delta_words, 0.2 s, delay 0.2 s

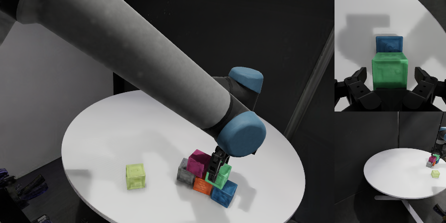R 195 421 452, -1 100 0, -58 -1 -81, 85. Camera 515, 5 47 88, 99 -10 0

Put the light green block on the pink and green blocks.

R left 32 up 62 away 3 cw 5 tipright 1 open 1
